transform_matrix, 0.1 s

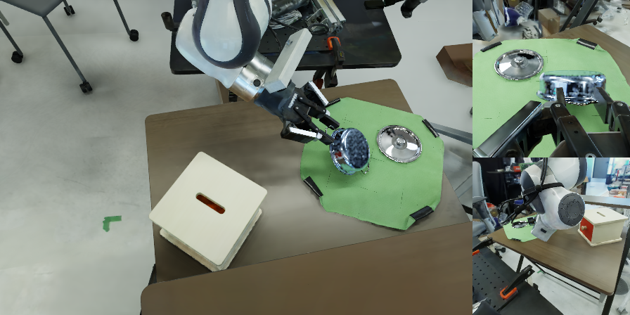R 576 76 83, 38 83 -41, 91 -40 4, 37. Camera 924 -115 642, -46 1 -89, 0 100 1
matrix: 0.131 0.914 0.384 0.576 0.389 -0.404 0.828 0.076 0.912 0.041 -0.408 0.083; gripper: 0.037

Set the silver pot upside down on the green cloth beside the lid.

matrix: 0.204 0.911 0.358 0.567 0.443 -0.412 0.796 0.074 0.873 -0.004 -0.488 0.039; gripper: 0.000
